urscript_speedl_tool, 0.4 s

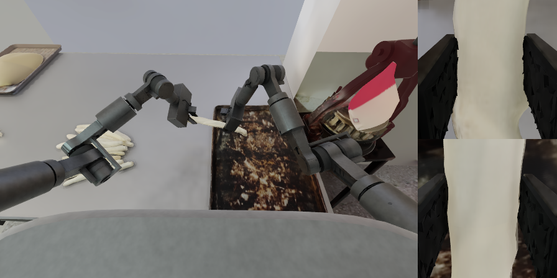R 74 653 558, -24 96 15, 25 -9 97, 32. L -79 651 598, 37 90 24, -12 30 -95, 28. Base. Camera 808, -1 81 59, 100 1 0

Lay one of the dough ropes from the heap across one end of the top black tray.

speedl(in_tool([0.000, 0.000, 0.000, 0.00, 0.00, 0.00]), a=5) # right
rq_move(176) # right
speedl(in_tool([0.000, 0.000, 0.000, 0.00, 0.00, 0.00]), a=5) # left
rq_move(187) # left
set_base([0.000, -0.046, -0.069])
